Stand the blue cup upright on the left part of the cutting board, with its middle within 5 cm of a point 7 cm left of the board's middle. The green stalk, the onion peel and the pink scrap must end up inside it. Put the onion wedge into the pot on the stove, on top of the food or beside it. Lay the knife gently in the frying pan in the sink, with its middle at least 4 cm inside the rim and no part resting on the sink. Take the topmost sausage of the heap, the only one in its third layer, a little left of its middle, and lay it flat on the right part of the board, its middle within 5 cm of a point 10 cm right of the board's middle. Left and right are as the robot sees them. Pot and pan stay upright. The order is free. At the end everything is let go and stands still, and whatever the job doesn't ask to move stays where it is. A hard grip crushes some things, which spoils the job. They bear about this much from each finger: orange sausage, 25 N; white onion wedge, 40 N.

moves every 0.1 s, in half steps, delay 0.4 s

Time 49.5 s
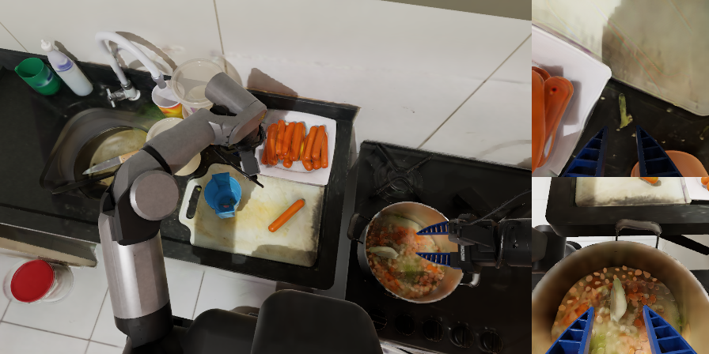C569 R590694282437577513520500598043e626633210 L486713351497600508405500468025e450632293

hold
L498516502
L499532504
L496544503
L498544502
L496536501
L496530501
L498522500
L498516498
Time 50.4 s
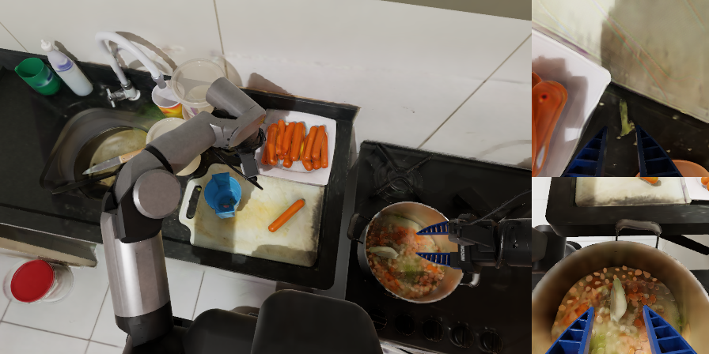C569 R590694282437577513520500598043e626633210 L486719352497600509405500468025e450634294

L498508500498498502494e497516505
L498504500498498502494e497514505
L504504499498500498489
L502504498500500498490
L500504498500500500492
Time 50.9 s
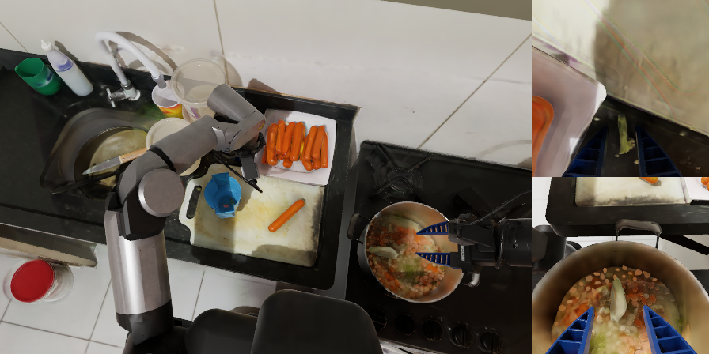C569 R590694282437577513520500598043e626633210 L486724352497600509405500468024e451637295

L500504498498500500494
L500504498498500500495
L500504498500500500495
L500502498500500500495
L500502498500500500504
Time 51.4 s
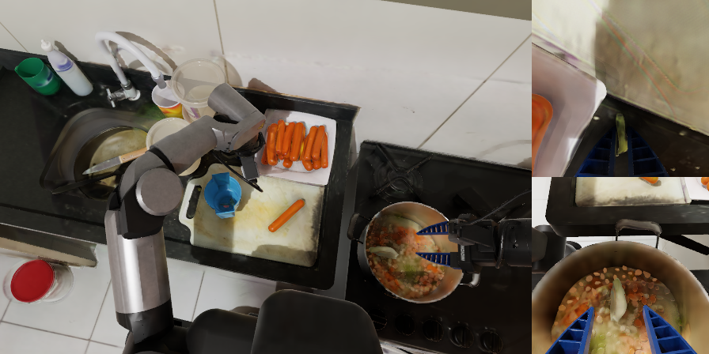C569 R590694282437577513520500598043e626633210 L486724353497600509406500467009e450638295

hold
hold
hold
hold
hold
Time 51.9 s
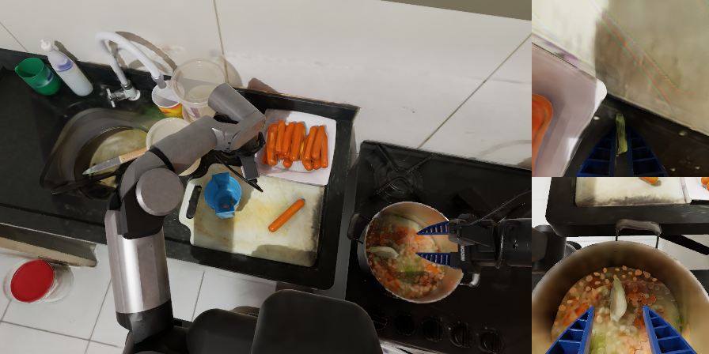C569 R590694282437577513520500598043e626633210 L486724353497600509406500467009e450638295

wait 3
L499480496498498500500
L501458496498494500500
L503420493502474498500
L504396487501456494500
L500386474501444494500
L496388464501434494500
L487400447499434494500
L481414436499434494500
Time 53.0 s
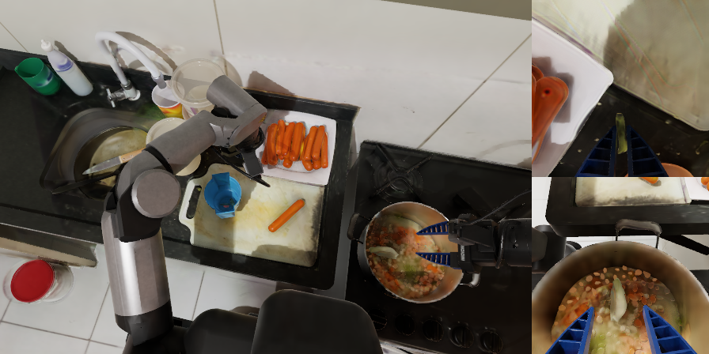C569 R590694282437577513520500598043e626633210 L486714350496600507411500454009e450633293

L473432423497434496500
L471444414497434496500
L469478402498434498500
L468504394498436498500e439454429
L478558427498448498500e464476457
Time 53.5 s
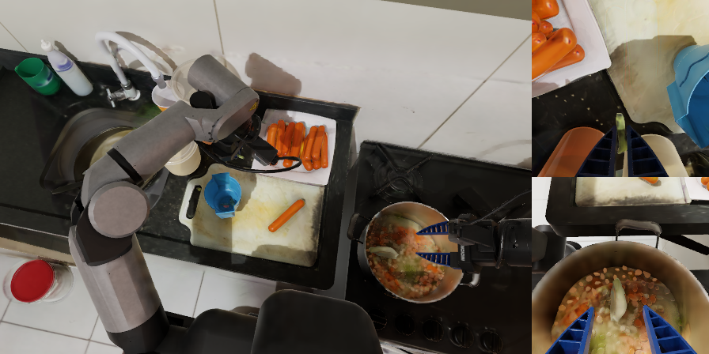C569 R590694282437577513520500598043e626633210 L483690337498600503455502411009e443618284

L488598467500458500500
L492606487498480500500
L495594493
L497572496
L497556496
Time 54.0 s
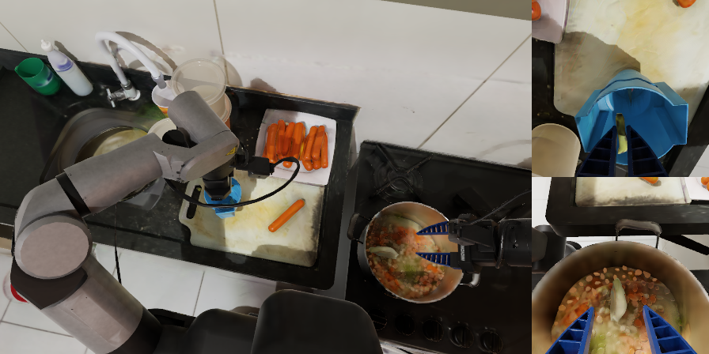C569 R590694282437577513520500598043e626633210 L477694317500600500511500401009e431609272

L498528500500500502514
L498508500500500502511
L500498502500500500506
hold
hold
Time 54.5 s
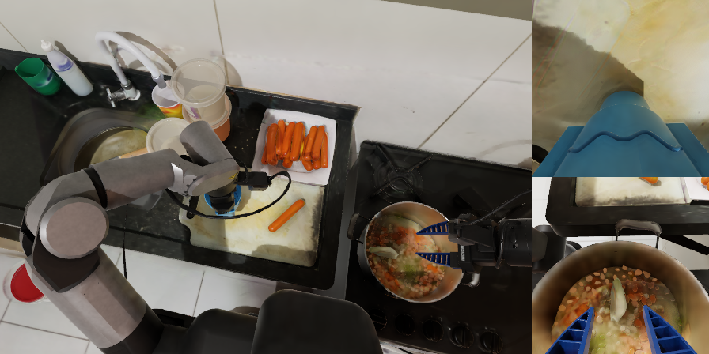C569 R590694282437577513520500598043e626633210 L476713316500600499516499401010e432613276

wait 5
L500470500
L500442500
L505406505
L505386503
L488380502
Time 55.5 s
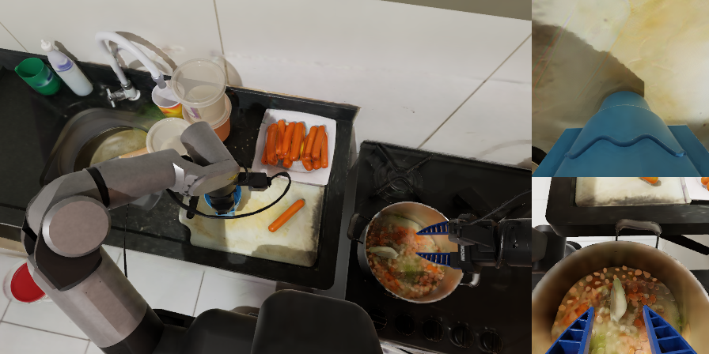C569 R590694282437577513520500598043e626633210 L475713315499600499516499401019e432613276

L469388499
L459414497
L456436493
L471466495
L492488501e502490486
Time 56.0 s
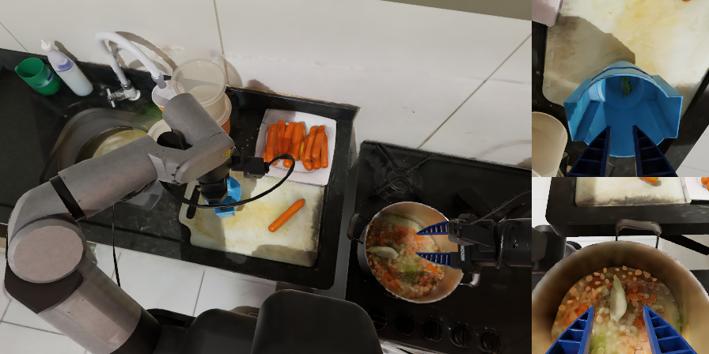C569 R590694282437577513520500598043e626633210 L473688315499600498516499401019e429608270

Le509490490
hold
hold
hold
hold
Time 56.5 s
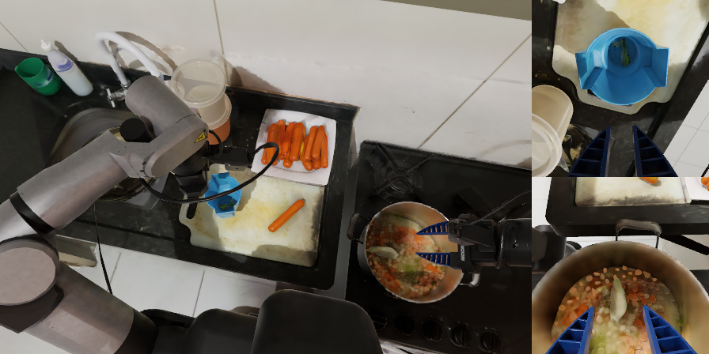C569 R590694282437577513520500598043e626633210 L466677314500600499516499401019e424607264

hold
hold
hold
hold
hold
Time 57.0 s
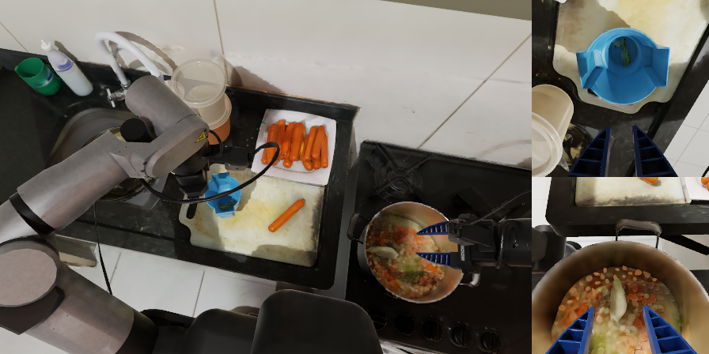C569 R590694282437577513520500598043e626633210 L466677314499600499516499401019e424606264

hold
hold
hold
hold
hold
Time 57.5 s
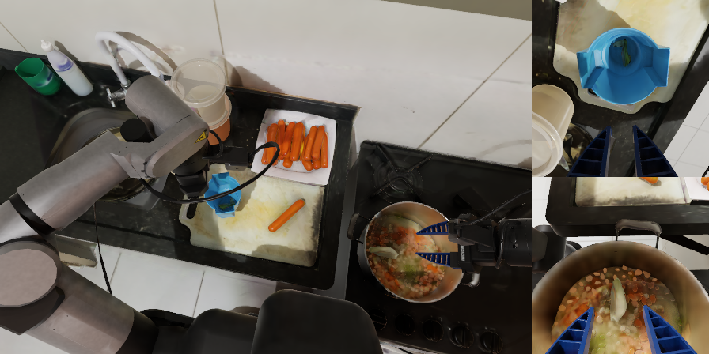C569 R590694282437577513520500598043e626633210 L466677314499600499516499401019e424606264

hold
hold
hold
hold
hold
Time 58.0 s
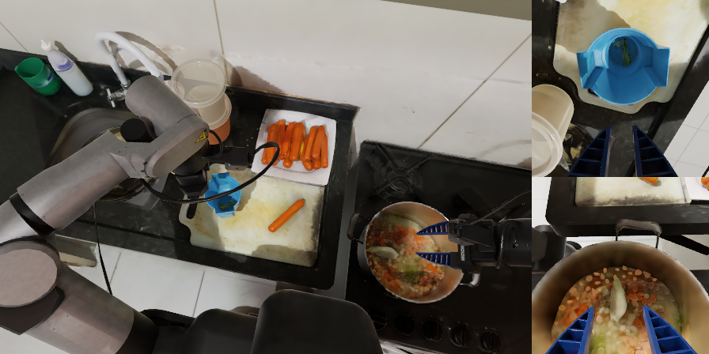C569 R590694282437577513520500598043e626633210 L466677314499600499516499401019e424606264

done
